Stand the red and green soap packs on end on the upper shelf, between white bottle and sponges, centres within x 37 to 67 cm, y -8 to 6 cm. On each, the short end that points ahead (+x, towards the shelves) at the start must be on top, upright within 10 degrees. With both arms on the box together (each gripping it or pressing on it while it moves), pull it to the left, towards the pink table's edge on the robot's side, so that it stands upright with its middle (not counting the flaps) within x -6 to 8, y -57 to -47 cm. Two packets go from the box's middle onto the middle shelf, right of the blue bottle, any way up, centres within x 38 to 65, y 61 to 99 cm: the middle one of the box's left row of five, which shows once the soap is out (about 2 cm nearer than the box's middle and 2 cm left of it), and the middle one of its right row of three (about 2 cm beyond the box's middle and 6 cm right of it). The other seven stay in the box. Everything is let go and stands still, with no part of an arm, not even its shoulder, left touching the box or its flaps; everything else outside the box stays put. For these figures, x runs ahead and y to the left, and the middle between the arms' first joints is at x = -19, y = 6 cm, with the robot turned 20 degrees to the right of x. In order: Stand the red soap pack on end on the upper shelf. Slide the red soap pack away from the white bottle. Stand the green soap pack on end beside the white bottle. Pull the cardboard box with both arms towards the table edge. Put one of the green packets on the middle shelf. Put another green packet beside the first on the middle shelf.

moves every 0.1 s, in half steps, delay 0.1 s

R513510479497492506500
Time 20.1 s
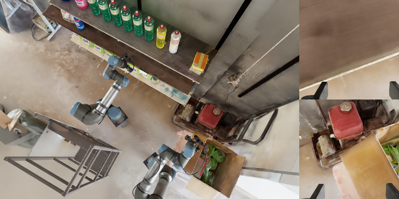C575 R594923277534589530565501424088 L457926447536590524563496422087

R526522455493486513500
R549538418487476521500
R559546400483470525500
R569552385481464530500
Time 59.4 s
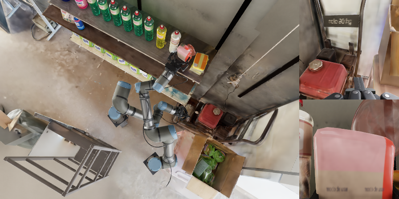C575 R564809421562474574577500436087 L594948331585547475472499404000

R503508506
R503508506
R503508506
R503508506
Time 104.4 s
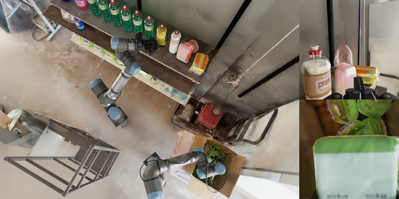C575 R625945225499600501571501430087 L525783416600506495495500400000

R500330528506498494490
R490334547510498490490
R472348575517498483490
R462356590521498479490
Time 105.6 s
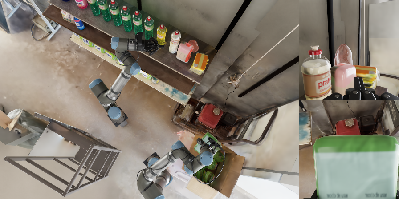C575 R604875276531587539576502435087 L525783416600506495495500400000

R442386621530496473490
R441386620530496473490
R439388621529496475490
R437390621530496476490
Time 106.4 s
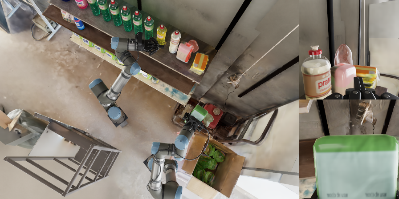C575 R581838322550555567580500440087 L525783416600506495495500400000

R424414631527496482490
R421420631526498483490
R420426632526498483490
R417428632526498483490
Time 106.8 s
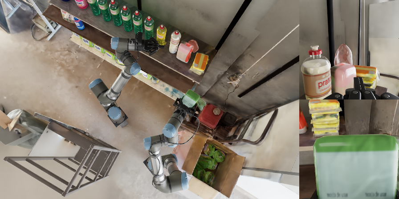C575 R566824346554538575581500442087 L525783416600506495495500400000

R418430631526496483490
R418430631526496483490
R420430632524496482490
R418430631523498483490
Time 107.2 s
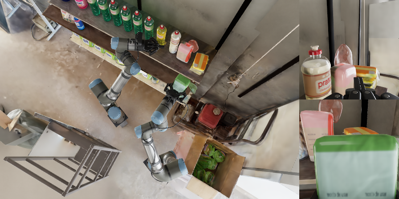C575 R551813371555520581583500444087 L525783416600506495495500400000

R432440622521498485490
R445452615520498489490
R490478610516498490490
R523498609513500493490
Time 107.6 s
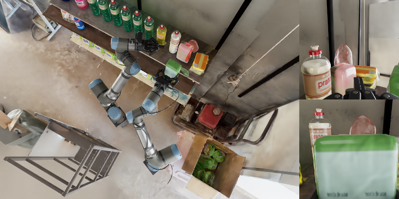C575 R540804393554506584584500446087 L525783416600506495495500400000

R549516592509502494490
R545514574509500497490
R539510551506500497490
R534508543507500496490
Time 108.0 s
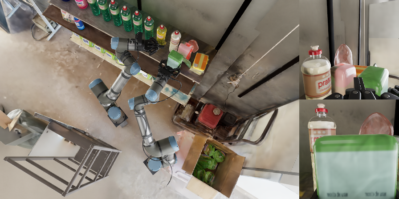C575 R548808409554501584584500446087 L525783416600506495495500400000

R521502521
R511498506
R504494493
R504492493
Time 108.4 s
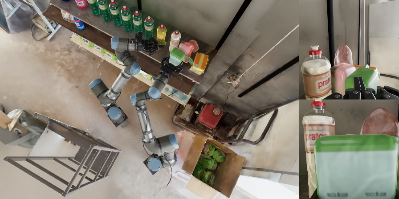C575 R550809412555498584584499445087 L525783416600506495495500400000

R504492493
R504490493
R503496494
R503496497
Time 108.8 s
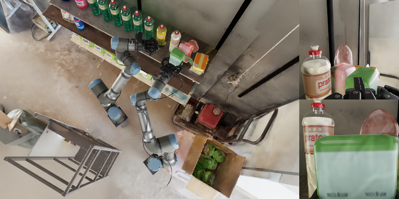C575 R550808412555498584584499445087 L525783416600506495495500400000

hold
hold
hold
R499504501
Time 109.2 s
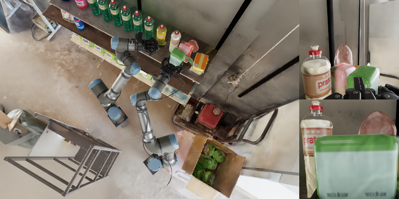C575 R550808411555498584584500445087 L525783416600506495495500400000

R499506501
R499506501
R500502497
R500500497
R500502497
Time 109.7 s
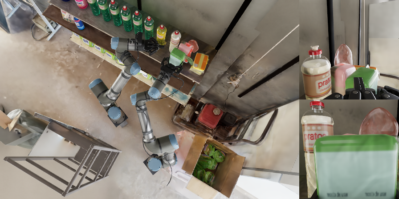C575 R550810412555498584584499445087 L525783416600506495495500400000

R500500497
R500504497
R501502496
R500504497
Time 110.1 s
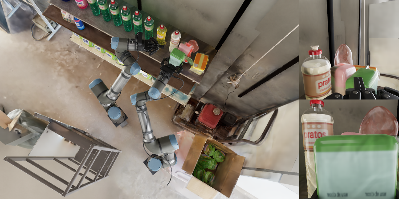C575 R550810412555498584584500445087 L525783416600506495495500400000

R500500500
hold
R500498500
hold
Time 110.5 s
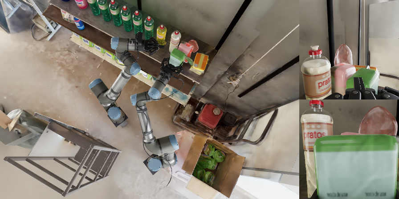C575 R550810412555498584584500445087 L525783416600506495495500400000

hold
R500498500500500500514
hold
hold
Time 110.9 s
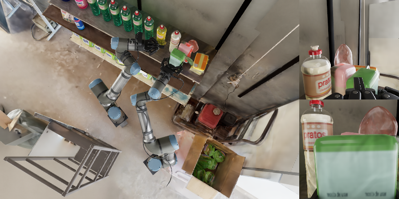C575 R550810412555498584584500445088 L525783416600506495495500400000

hold
hold
hold
R485498479 L475506483
R471494459 L449510466499500501500
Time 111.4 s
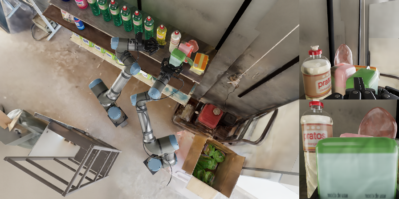C575 R550810411555498584584499445088 L525784415600506495495500400000

R458490435499502501500 L417526438500500506500
R460490428497504503500 L403538427500500508500
R464498409493508507500 L423576430501500513500
R471502396487512510500 L451600442501502516500
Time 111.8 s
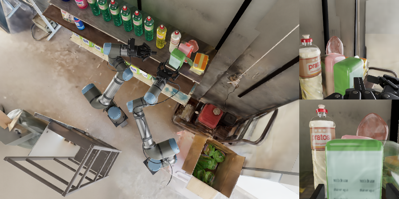C575 R543809398557501582582500443088 L509791404599511495495500400000

R508520383483510514500 L492636457501502518500
R542534380481506515500 L509652466500502520500
R575552371480502517500 L521664470501502521500
R585556364477500517500 L523662472503504520500
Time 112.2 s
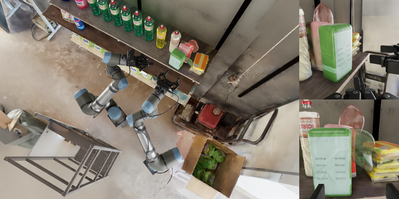C575 R547814377560515579580500440088 L510817397597523494494499400000

R590560355476500518500 L529660466503504520500
R589560357476500518500 L534658464503504520500
R588560358477500520500 L544654457501504521500
R588560358477500520500 L551650455503506520500
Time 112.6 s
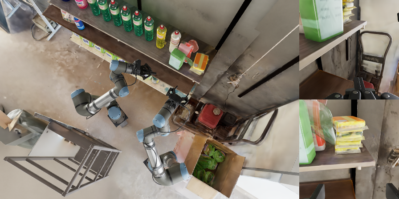C575 R564825351557534575580500440088 L516846391593536492491500400000

R585566358477500520500 L561642445503506520500
R582570358477500520500 L568638441504508521500
R579576361477498520500 L580630433503508520500
R576580361477498520500 L587626432503510520500
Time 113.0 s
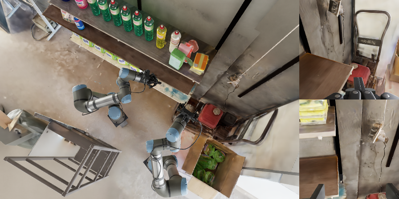C575 R579837325551551569580501440088 L528872381587548489487500401000

R573586363479496521500 L594618424501510518500
R571590363480496522500 L597612422503510520500
R566596365479496524500 L601600412501510518500
R562600366479496524500 L603592408501510516500
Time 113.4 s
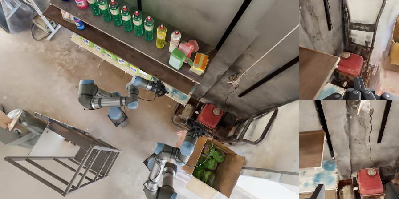C575 R592853301541566563581504442088 L545892367580558484481500402000

R559606369481494524500 L607580401500512514500
R559608372481494524500 L608572396498512513500
R556610372481494524500 L610558389497512511500
R556608372480496525500 L610548384496510510500
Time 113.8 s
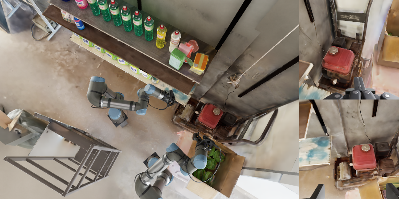C575 R602872277528579555582509444088 L565906349573564478474497404000

R558608370481494524500 L611534379494512508500
R558608370481494524500 L611528377494512508500
R558606370481494524500 L611522377494512506500
R555606370480496525500 L610522375496512507500
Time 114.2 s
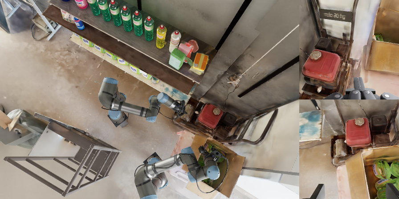C575 R613892253513588545582516445088 L585912327568567471467493406000

R555608373483494525500 L610522375494512506500
R553612375483494525500 L610522375494512508500
R543628390487494524500 L610524375493512507500
R533642406490494521500 L610522375494512508500
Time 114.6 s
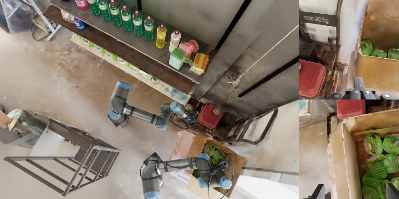C575 R622913231498593536581523446088 L605915305563569464461488409000

R513662436498494518500 L609526374493512507500
R502668459504494516500 L609526374496512507500
R489658483508496514500 L603542376497510508500
R487640493508498511500 L597556379498510510500
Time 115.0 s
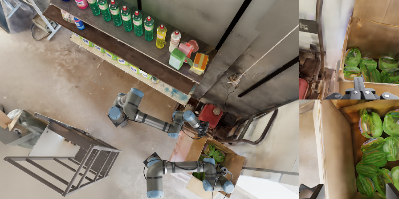C575 R623942222487592536580532450088 L625920283557570457455483412000

R489600497507498507500 L579572395500508511500
R492572497506498506500 L566576407501506510500
R496534499 L540562435503502509500
R499516501 L529548452
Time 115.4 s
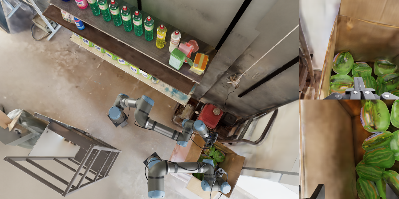C575 R622957222482590539579537452088 L638933266551574456453481414000

L510524479
L506512489
hold
hold
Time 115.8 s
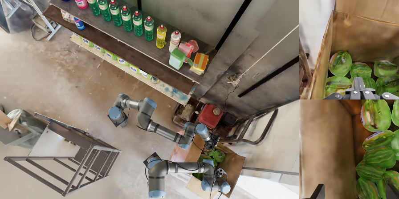C575 R622957222482590540579537452088 L639936263550574456453481414000

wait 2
R500500500500500500460
R500500500500500500460
R491528503503500506460 L487522493506502509500
R484554507508498511460 L476542487510504516500
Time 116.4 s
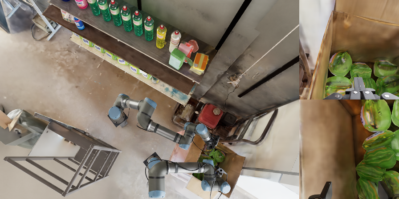C575 R622958222482590540579537452054 L639937263549575456453481414000

R476586513513496519460 L466562480513506521500
R473596512515494519460 L466566480511506520500
R469604514515494521472 L468570481511506520500
R469604514515494521487 L470570484511506520500
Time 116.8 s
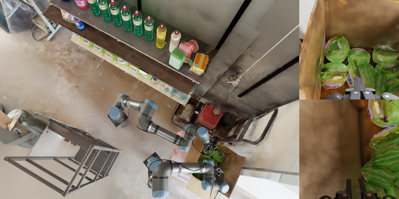C575 R617974224470583547576550458004 L633948260538584461453481414000

R463600519508496520500 L470560493508504514500
R457596522504496516500 L469546500504502510500
R459576521498498510500 L477524505
R464558518497498508500 L491502503
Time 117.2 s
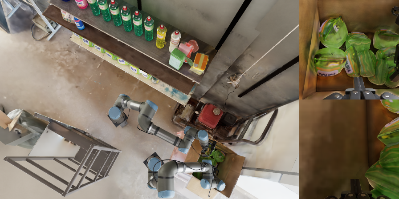C575 R610991228460578549571560462001 L627959259530588464453481414000

R477528511 L496490501
R486512506 L493490504
R494500503 L491492506
R494500503 L493492504
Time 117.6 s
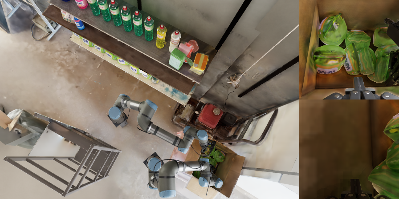C575 R607995230458577548569561461001 L627958259530588464453481414000

R493498504 L493494504
R491496503 L491492506
R493496504 L491492506
R494496503 L491492506
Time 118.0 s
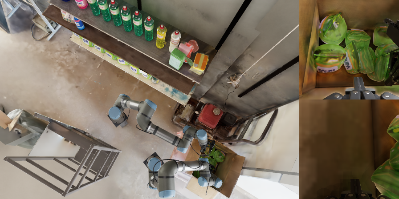C575 R606994230459578548569561461001 L626957260530588464453481414000

R490496507 L489494508
R486494508 L486494511
R480494514499502501500 L480494517
R476496515 L476494521
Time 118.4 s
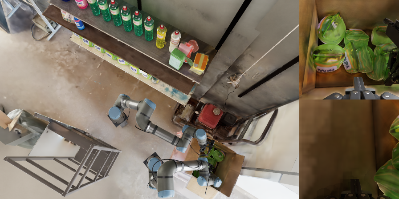C575 R604994232459578548569561461001 L623957261530588463453480414000

R470496521497502503500 L470494527501502499500
R464496524497500503500 L467494529
R462496527496500504500 L464494532
R460496525 L464496532
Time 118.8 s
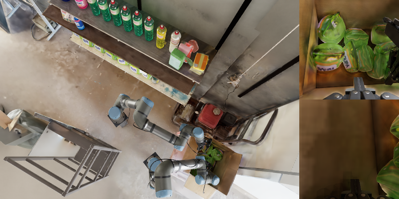C575 R599993236458578546568561459001 L618956265530588464452481414000

R460496525497502503500 L463496531
R462496524496502501500 L464496529500502500500
R462496527494502503500 L463496531
R463496525 L464496532
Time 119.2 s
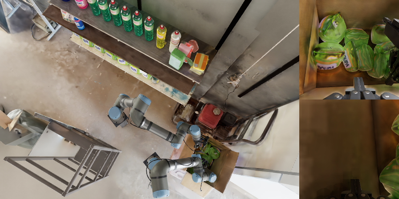C575 R592992240457579545567561457001 L611956270530588463451481415000

R460496525497500503500 L464496532
R462496524497500503500 L466496531
R460496525496502504500 L464496529501502501500
R462496527 L463496531
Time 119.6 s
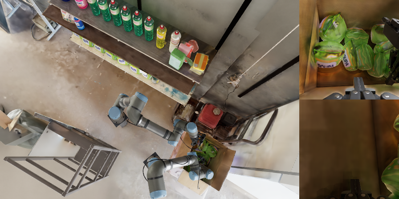C575 R586992245456579543566561456001 L605955274530588463451481415000

R462496527497502503500 L463496531
R463496525497500503500 L463496531
R462496524496500504500 L463496531
R460496525 L463496531
